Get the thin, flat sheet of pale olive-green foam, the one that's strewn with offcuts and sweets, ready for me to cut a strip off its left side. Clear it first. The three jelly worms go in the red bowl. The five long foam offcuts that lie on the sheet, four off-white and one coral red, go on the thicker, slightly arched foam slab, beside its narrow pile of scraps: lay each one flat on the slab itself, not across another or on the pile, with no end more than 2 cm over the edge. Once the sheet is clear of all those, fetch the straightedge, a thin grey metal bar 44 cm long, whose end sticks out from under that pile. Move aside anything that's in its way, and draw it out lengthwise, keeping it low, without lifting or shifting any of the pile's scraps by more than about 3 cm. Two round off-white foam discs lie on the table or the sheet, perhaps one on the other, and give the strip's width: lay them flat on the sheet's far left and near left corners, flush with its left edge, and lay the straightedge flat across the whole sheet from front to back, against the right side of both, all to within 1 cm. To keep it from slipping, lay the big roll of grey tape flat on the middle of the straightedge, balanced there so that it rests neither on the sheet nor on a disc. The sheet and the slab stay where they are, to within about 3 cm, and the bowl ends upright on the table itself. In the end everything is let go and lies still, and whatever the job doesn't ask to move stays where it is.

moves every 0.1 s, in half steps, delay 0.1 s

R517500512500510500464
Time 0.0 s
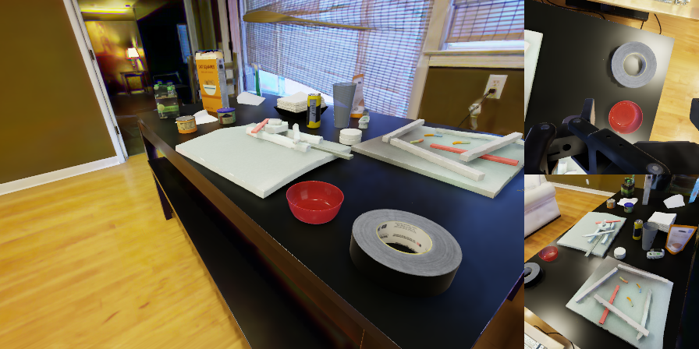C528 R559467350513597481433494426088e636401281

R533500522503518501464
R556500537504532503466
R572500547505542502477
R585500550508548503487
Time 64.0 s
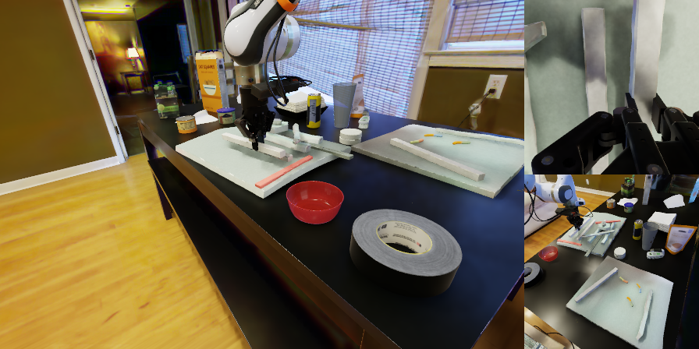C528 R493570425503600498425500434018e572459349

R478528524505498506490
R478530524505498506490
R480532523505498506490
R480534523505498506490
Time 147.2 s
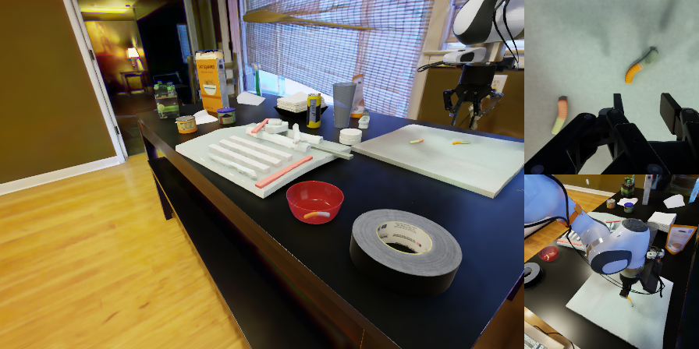C528 R650566439500600500565500424040e639425350

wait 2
R500516504500508500500
R499534507500518500500
R499542507500522500500
R500544509499524498500
R500542509499524498500
R498538510499522498500
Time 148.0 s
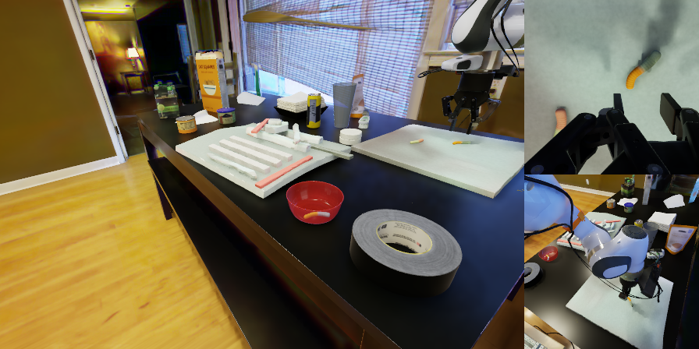C528 R650572439499600499560500420040e639428353

R496526511501518497500
R497524508501514497500
R496522506501510497500
R497520504500510500500
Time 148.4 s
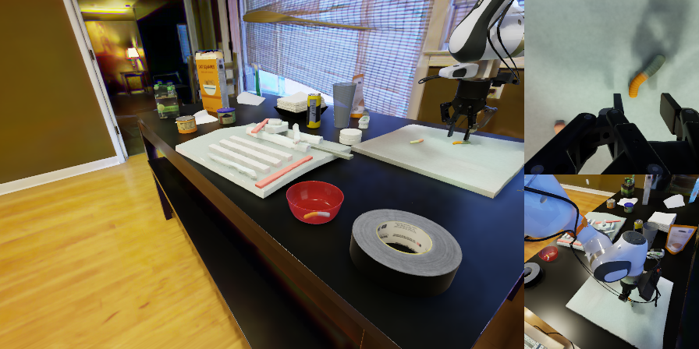C528 R650576440500600500555500417040e639431355

R497520504500510500500
R498520505500510500500
R498520505499510498500
R497520504499508498500
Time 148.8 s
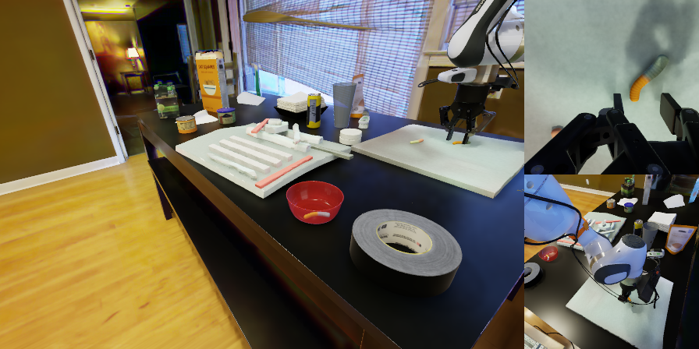C528 R650579439500600500554500416040e639433357

R498514505499508498500
R498508505499508498500
R498502505501508497500
R498500505501508497500
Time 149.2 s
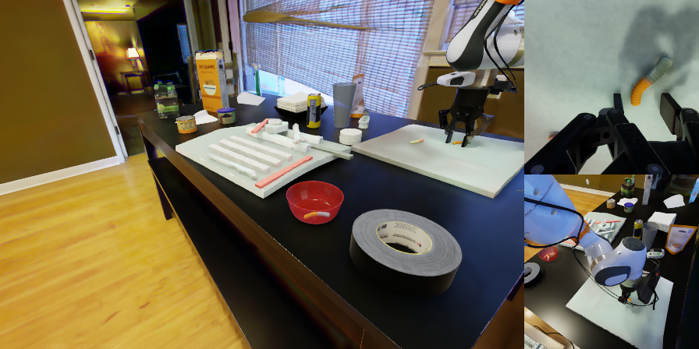C528 R650581439500600499554500416040e640434358

R497500504499506498500
R496500502499506498500
hold
hold
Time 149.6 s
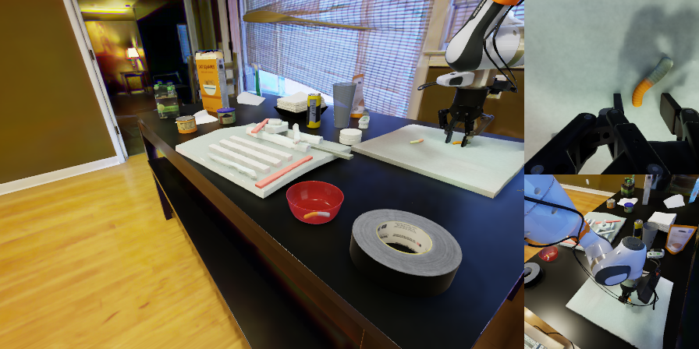C528 R650581440500600500552500415040e639434358

hold
R500500500500502500460
R502500499500502500460
R502500499500502500463
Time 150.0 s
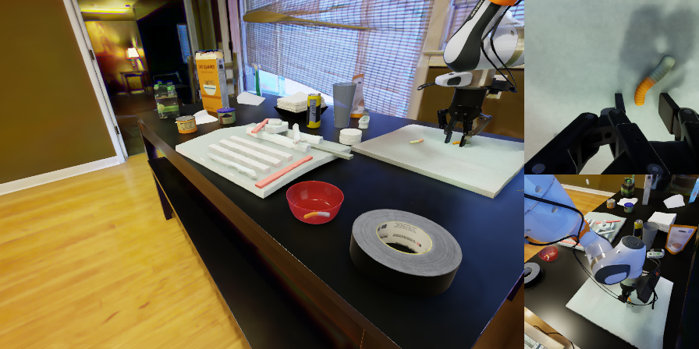C528 R649581440501600500551499414032e638434358

R500500500500500500473
R500500500500500500483
R498500501500500500492
R498500501500500500493
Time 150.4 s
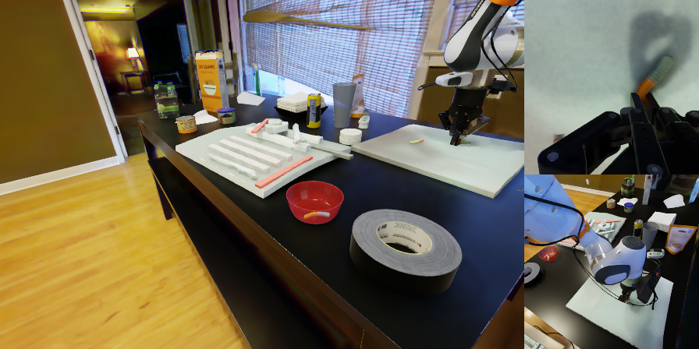C528 R649581440501600500550499414007e638434358

R498500501500500500493
R500480500
R500460500
R477428485
R453402468
R429406446
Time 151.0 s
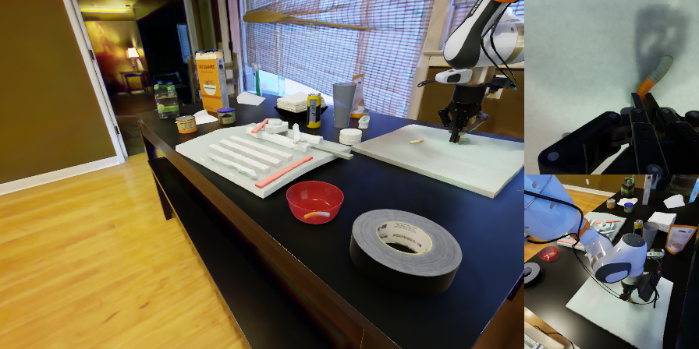C528 R649578442501600501550501414007e637433357

R413422427
R409444415
R412462412495502503493
R415472415
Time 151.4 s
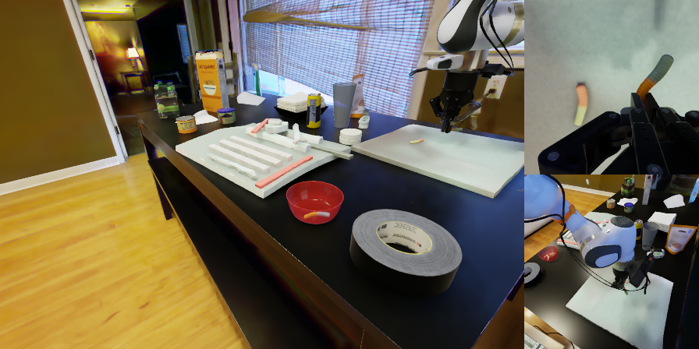C528 R636569437501600501550500414007e632425351

R420478419
R420480424
R417480427
R418480429
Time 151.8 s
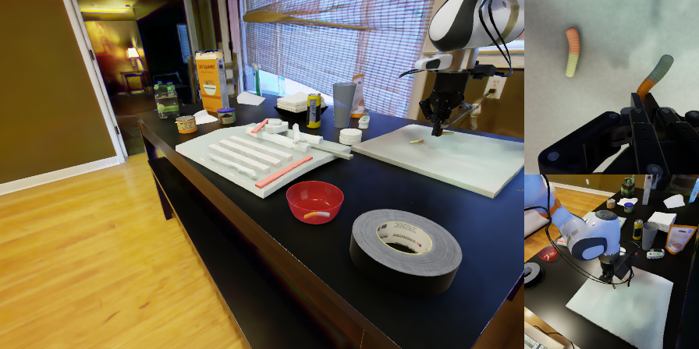C528 R624569428500600498550499413007e628421347

R419480431
R419478431
R422478432504502498493
R422478432
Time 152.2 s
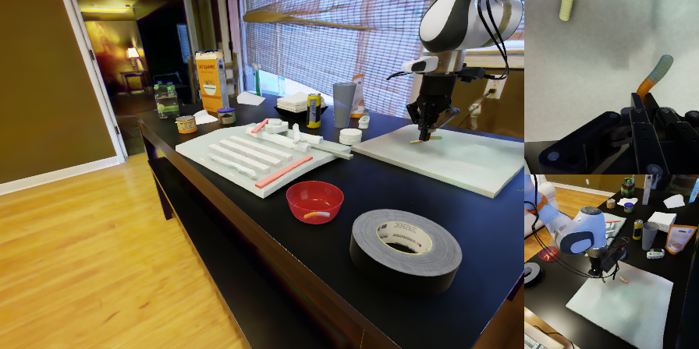C528 R610569420499600498549499413006e623418344

R423480433
R425480434
R425480434
R426480436
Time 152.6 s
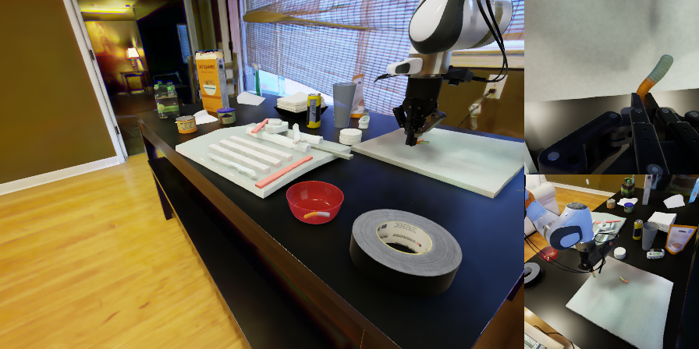C528 R597569412500600498548498412006e618416341

R426480436
R427480438
R427480438
R428480440504500500494
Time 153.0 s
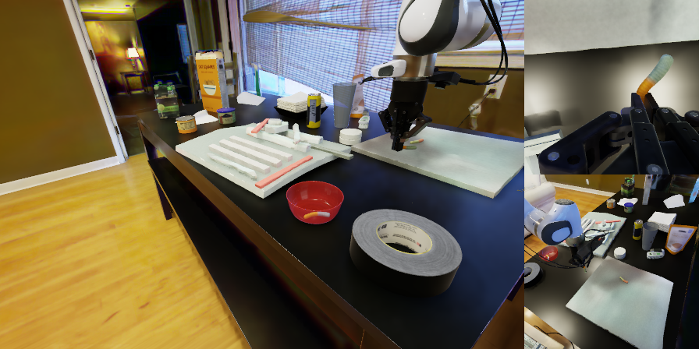C528 R584568405500600498548498412006e613415338

R428480440
R428480440
R428482440
R428482440
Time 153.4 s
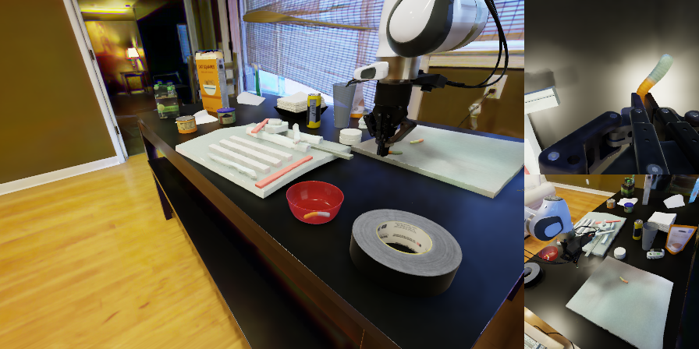C528 R571568397499600498547498412006e609414336

R428482440
R429482442
R430482443504500498494
R429482446
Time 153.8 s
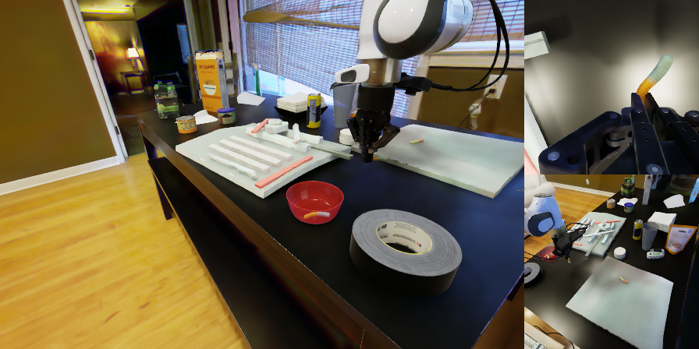C528 R558568389500600498546498411006e604414334

R428484449
R426484450
R424486450
R423490453
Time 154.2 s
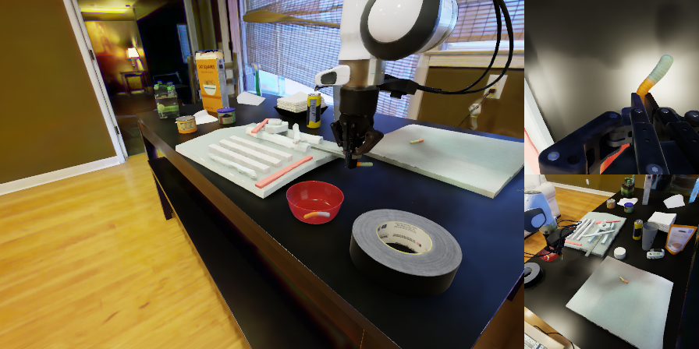C528 R546567381499600498546499411006e600414331

R423498453
R423506453
R426512454500500496494
R434528461
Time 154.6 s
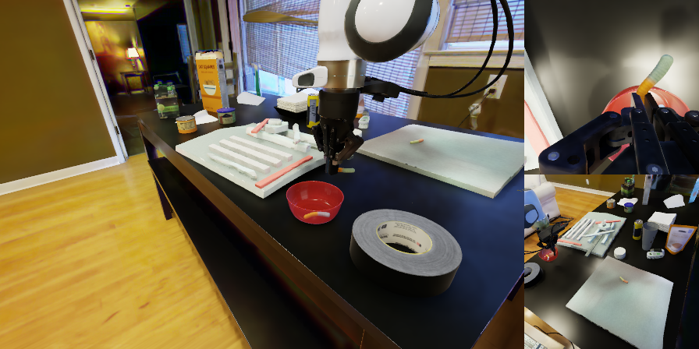C528 R533567373498600499545500411006e595415329

R446538468
R460544477
R469542486
R477534494
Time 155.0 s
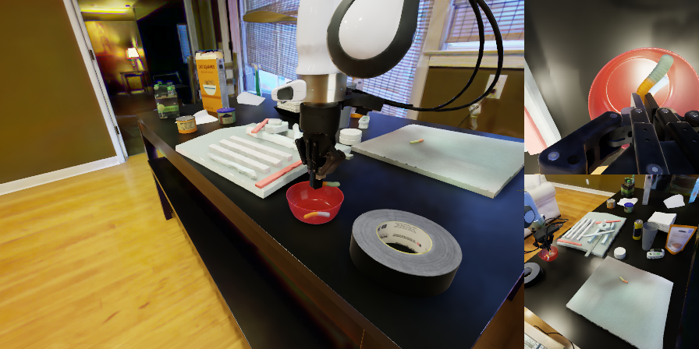C528 R524572367499600498545499411006e589419330

R486528503
R492524506
R497522508
R499522507
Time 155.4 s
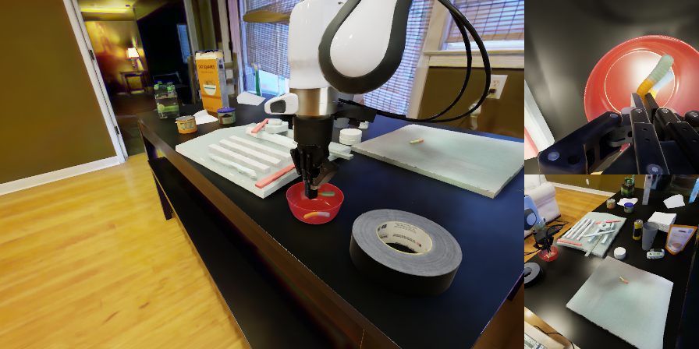C528 R522577366501600498544498410006e585422332

R499520507
R498520505
R496518506
R496514504
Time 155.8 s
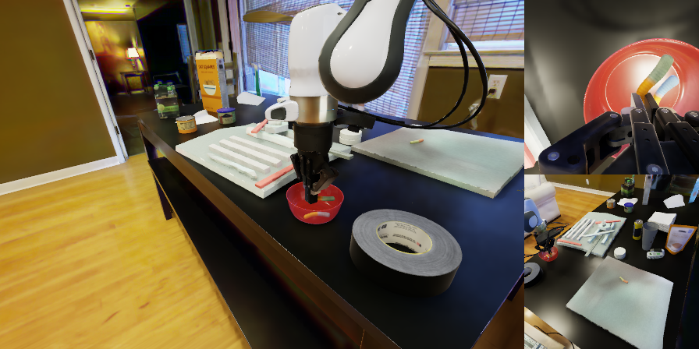C528 R522580366501600498544498410006e584424333

R496508504
R498502505505496502517
R498498505505496502517
R500498504505498502516
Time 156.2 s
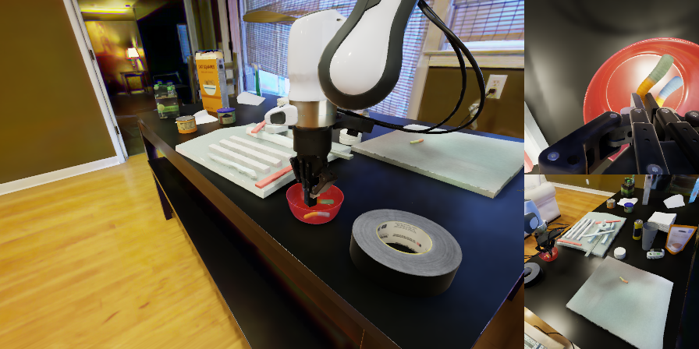C528 R522581366501600498545498411011e583425334

R501498502503498501507
hold
R504498498
R504498498
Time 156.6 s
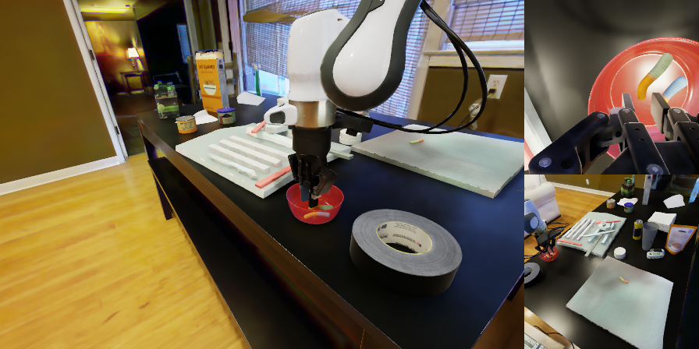C528 R521581367500600500546500411023e583425334

R504500498
R504500498
R504498498
hold
hold
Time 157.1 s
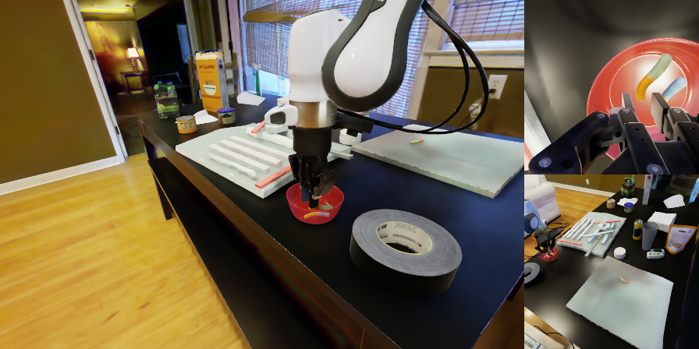C528 R522581367500600500546500411023e583425334

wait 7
R502478499
R502458499
R512418505
R523386511
R554382529498500496517
